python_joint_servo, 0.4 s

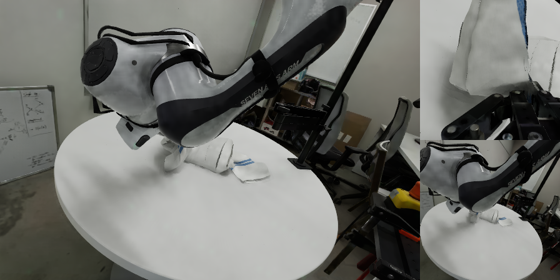R joints 15 63 5 -74 -64 106 -68, 695 36 108, 12 -82 -56, -83 -39 39, 9. Camera 378 460 360, 44 -79 -42, -78 -57 26
arm.servo_j([0.265, 1.098, 0.091, -1.294, -1.115, 1.847, -1.179])
arm.gripper.move(0.009)

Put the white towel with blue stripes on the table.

arm.servo_j([0.273, 1.203, 0.095, -1.193, -1.125, 1.869, -1.215])
arm.gripper.move(0.000)
